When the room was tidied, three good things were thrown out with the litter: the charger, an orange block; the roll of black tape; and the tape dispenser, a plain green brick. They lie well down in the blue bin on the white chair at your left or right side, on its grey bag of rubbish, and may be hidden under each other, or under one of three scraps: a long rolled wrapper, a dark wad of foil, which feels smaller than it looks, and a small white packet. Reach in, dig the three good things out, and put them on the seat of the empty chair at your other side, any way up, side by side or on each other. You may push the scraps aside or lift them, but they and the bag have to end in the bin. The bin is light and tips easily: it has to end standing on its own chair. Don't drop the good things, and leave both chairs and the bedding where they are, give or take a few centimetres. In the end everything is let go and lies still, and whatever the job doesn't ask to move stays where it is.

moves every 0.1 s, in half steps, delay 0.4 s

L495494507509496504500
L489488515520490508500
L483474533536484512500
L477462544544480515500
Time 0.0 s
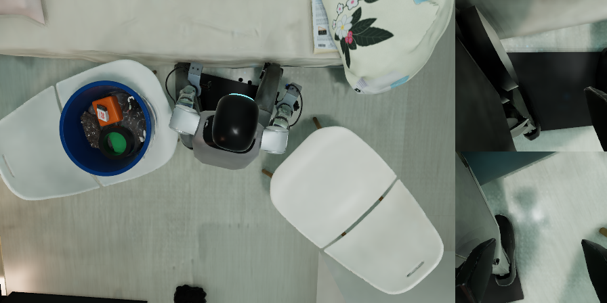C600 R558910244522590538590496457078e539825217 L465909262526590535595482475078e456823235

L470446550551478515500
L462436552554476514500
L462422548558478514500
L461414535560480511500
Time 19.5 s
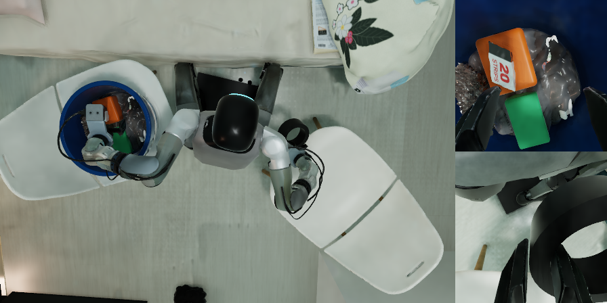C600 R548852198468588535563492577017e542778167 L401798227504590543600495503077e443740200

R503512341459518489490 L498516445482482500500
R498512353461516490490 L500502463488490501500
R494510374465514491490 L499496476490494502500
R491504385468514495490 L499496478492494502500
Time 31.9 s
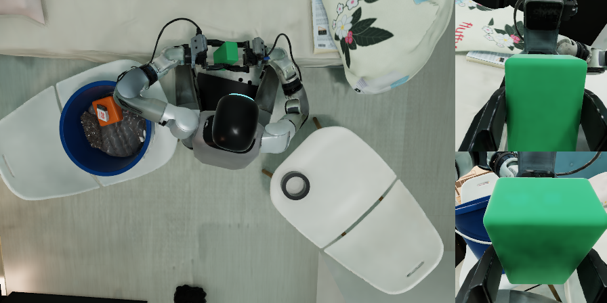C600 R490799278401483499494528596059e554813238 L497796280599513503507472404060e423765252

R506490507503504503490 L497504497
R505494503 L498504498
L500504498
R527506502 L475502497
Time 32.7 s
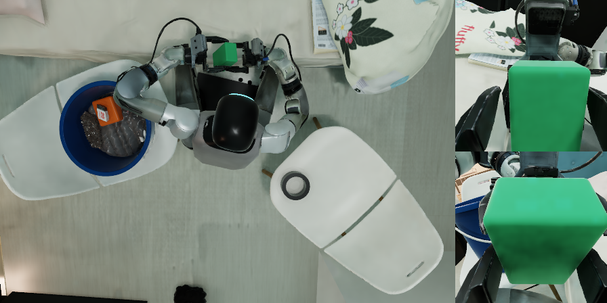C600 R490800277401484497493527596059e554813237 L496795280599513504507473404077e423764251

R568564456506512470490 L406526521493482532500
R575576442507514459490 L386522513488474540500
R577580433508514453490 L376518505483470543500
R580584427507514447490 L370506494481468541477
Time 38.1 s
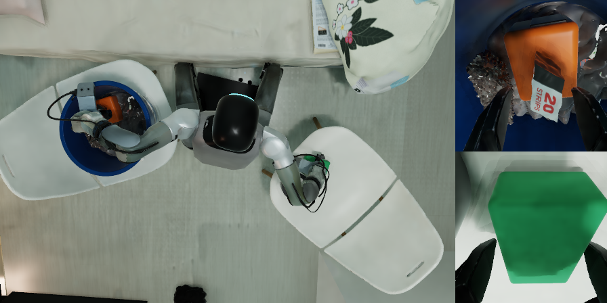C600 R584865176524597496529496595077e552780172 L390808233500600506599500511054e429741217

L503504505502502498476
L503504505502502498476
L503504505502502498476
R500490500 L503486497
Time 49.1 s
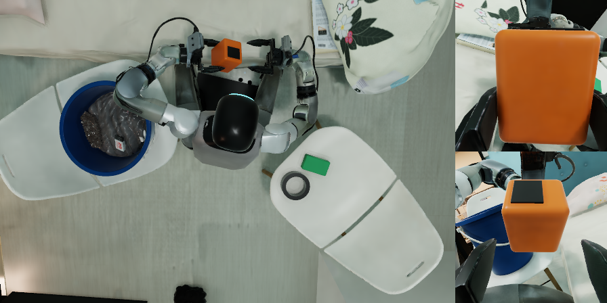C600 R510800279403476506497537593077e560811232 L493800279598518498504464407073e423764252

hold
R481496496500502500500
R461490492502504502500
R451488493
R452490496
R457494501
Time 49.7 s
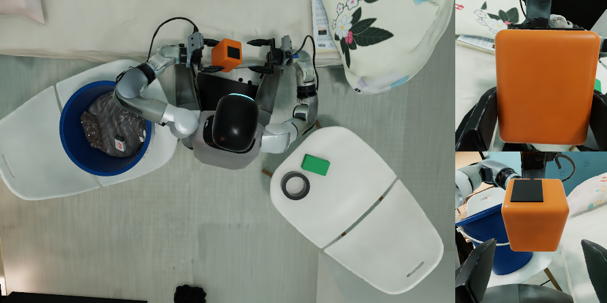C600 R510799279403477506497537593077e560811232 L493799279598517498504464407073e423764252

R459492501
R465494500
R469496499
R479498499
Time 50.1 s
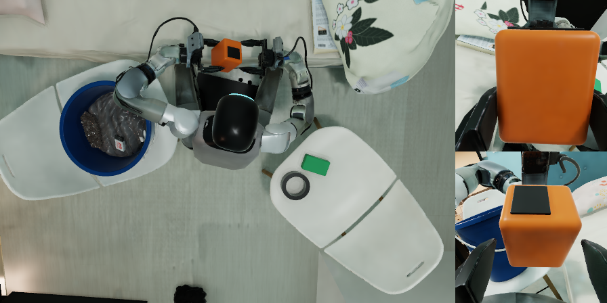C600 R502797279403476508498535594077e558813232 L493799279598517498504464407073e423764252

R485500499
R492500500500500498460
R496500499500500498460
R495502497500498500460
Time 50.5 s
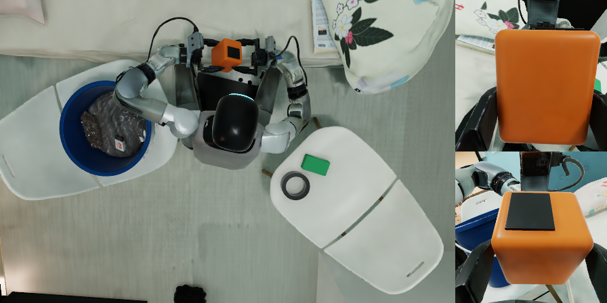C600 R497796279403476508499535593077e556814233 L493799279598517498504464407073e423764252

R496502499500498500460
R498502498500498500460
R498502498
R497502497
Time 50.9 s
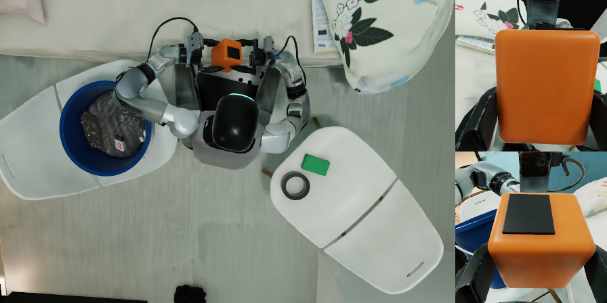C600 R496796279403476508499535593073e555814234 L493799279599517497504464407073e423764251

R498502498
hold
hold
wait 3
L502500500500500500514
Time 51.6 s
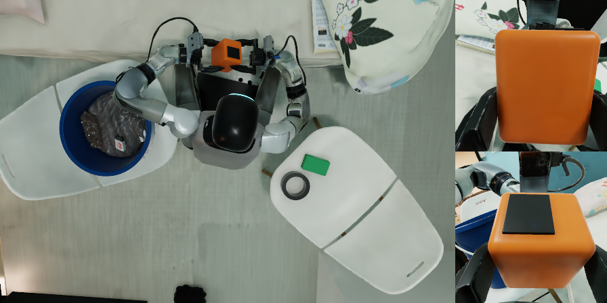C600 R496796279403476508498536593073e555814234 L493799279598517498504464407073e423764251

L502500500500500500505
hold
R507484505503504505490 L496510499
R507484505503504505490 L496510499
R505490503 L496508499
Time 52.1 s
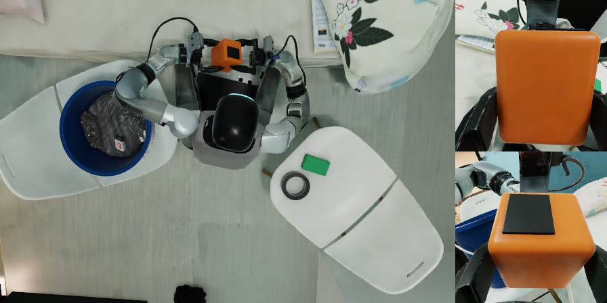C600 R495797279403477507498536593073e555814234 L493799279599516498504465406075e423764251

R528502498 L482504500
R552512494 L467500501
R565528487498504490490 L453496502
R565538479498508484490 L446492504
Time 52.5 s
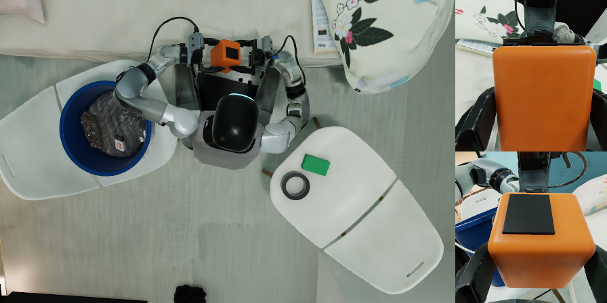C600 R495796279403477507498536593073e556814234 L493798279599516497503465406077e423764251

R572554465498510472490 L448492504
R579560458498512466490 L451492503
R585568450498514455490 L462494502
R588570445497514449490 L470496503
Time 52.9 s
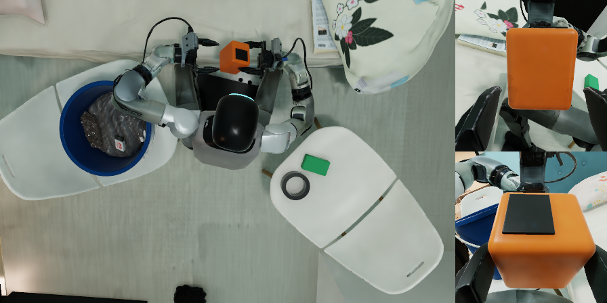C600 R504800278402480509501537593073e560812229 L488798278598517497503464407077e422763249

R588570443496512446490 L482498502
R588566445494512444490 L490500502
R589562447492512444490 L497500503
R592560446491510443490 L497500503
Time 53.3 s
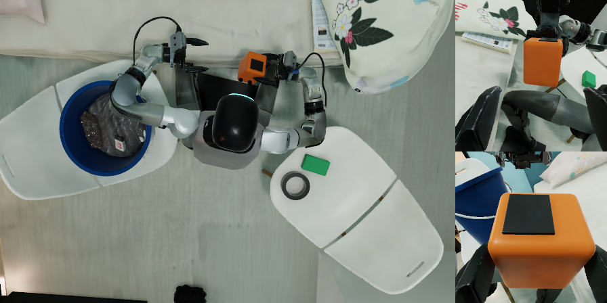C600 R518812269402503517517539591073e567806216 L480797279599517497503464407077e421761246

R595556448491508443490
R599556447489506441490
R604552444486506440490
R610550441484508440490
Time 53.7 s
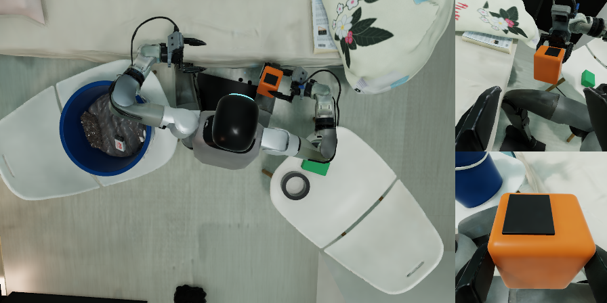C600 R531823259408532522534537587073e572797205 L479797279599517496503464407077e421761246

R613544436484508438490
R617540435484508438490e492458473
R617532429482506438490e490462472
R618526424480506439490
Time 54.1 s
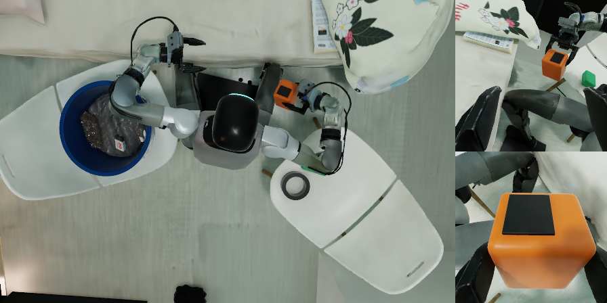C600 R549834247426564521549529582073e572787196 L478797279599517497503464407077e421761245

R618520416480508439490
R619516408478508437490
R616516396474508438490
R615514392474508438490
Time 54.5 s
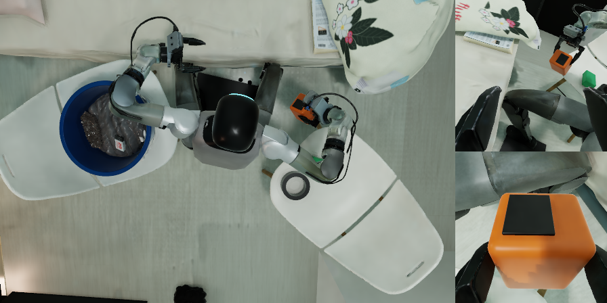C600 R566841234452587515560519578073e570780190 L478797279599517497503464407077e421761245

R604518387475508442490
R593522383474508446490
R573524389475508454490
R560524392475508461490
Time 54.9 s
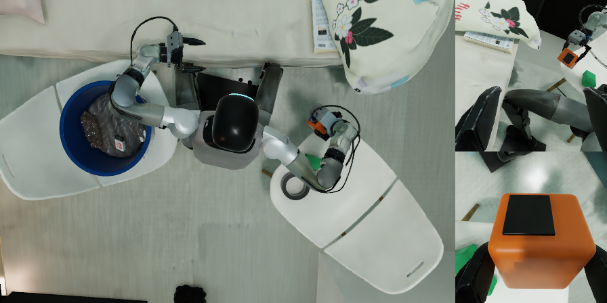C600 R583844220483598507566506575073e567777184 L478797279599517497504464407077e421761245

R545528410479506470490
R536536424481504478490
R527536445484504485490
R520530454485504489490
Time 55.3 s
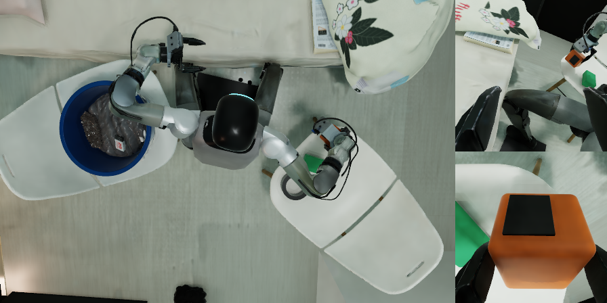C600 R595848205509600499569494572073e563777180 L478797279599517497504464407077e421761245

R515522458486504491490
R517516457486504491490
R517506459486504493490
R516500460486504493490
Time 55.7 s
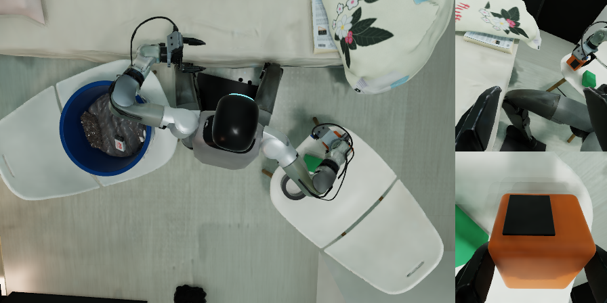C600 R598855200518598496569491572073e563780180 L478797279599517497504464407077e421761245

R512498460487502495514
R512496460487502495506
R512496460487504495505
R512496462486504493500
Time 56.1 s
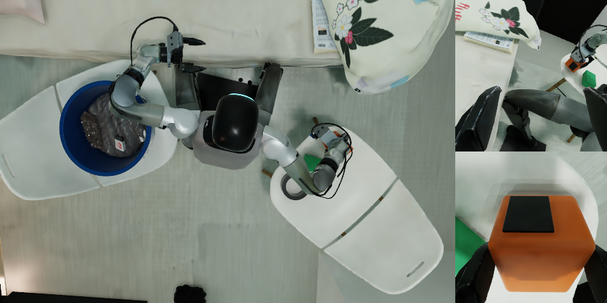C600 R598858199519598495569490571073e563782181 L478797279599517497504464407077e421761245

R510496471490502494500
R506498480493500497500
R502490489
R499480494
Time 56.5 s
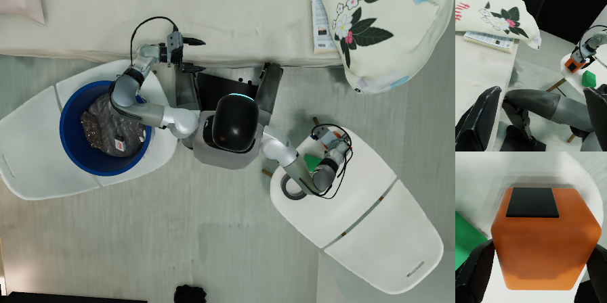C600 R599858198520598493570491571077e563782181 L478797279599517497504464407077e421761245

R494460501
R494444512
R493436516
R497434521506500499500
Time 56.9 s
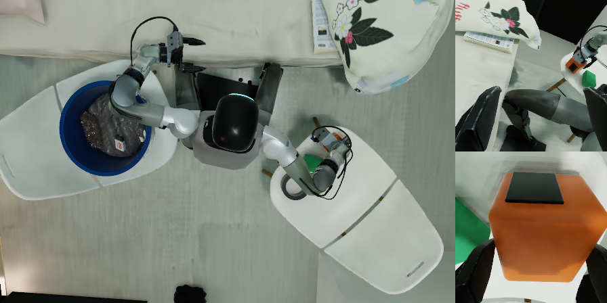C600 R600857194522597489570493572078e563780180 L478797279599517497504464407077e421761245

R499446523508500498500
R500460518506500499500
R501478514
R500490510
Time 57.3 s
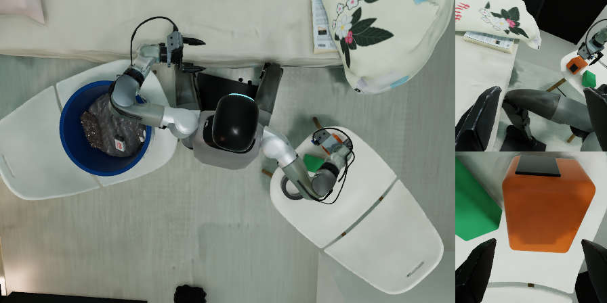C600 R599848193521597487570495572078e561774178 L478797279599517497504464407077e421761245

R500496508
R501496506
R501496504
R501498504
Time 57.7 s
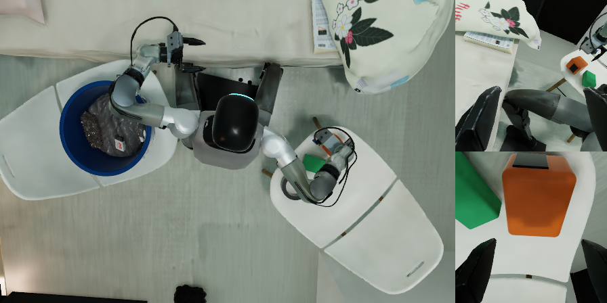C600 R598842195521597488569494572078e560770177 L478797279599517497504464407077e421761245

R501498504
hold
hold
hold
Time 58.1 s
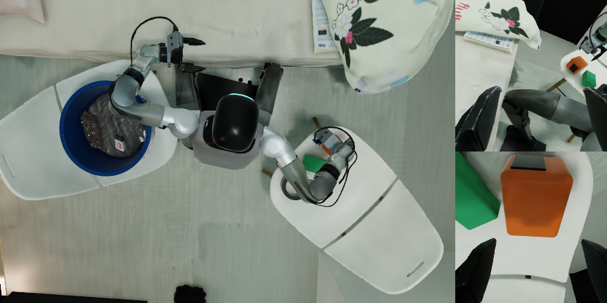C600 R598842195521597488569493572078e560770177 L478797279599517497504464407077e421761245

hold
hold
hold
hold
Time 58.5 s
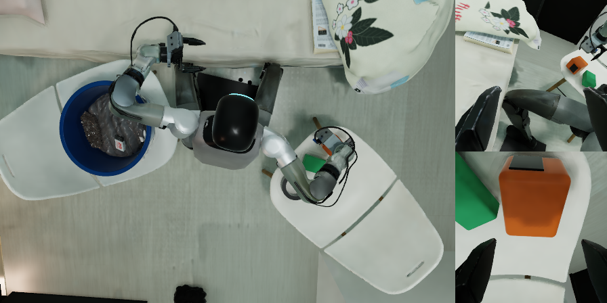C600 R598841196521597489569493572078e560770177 L478797279599517497504464407077e421761245

hold
hold
hold
hold
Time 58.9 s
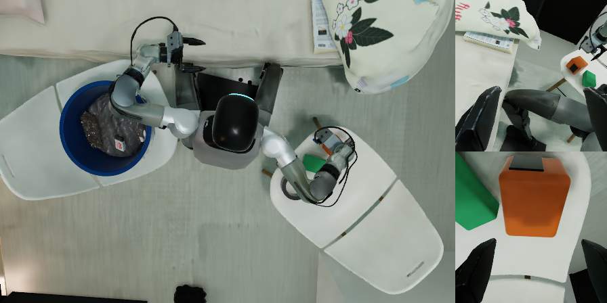C600 R598841196521597489569493572078e560770177 L478797279599517497504464407077e421761245

hold
hold
hold
hold
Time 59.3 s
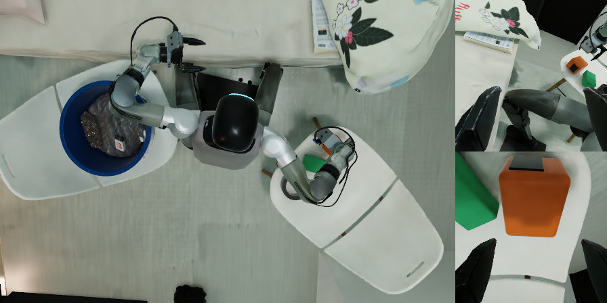C600 R598841196521597489569493572078e560770177 L478797279599517497504464407077e421761245

done
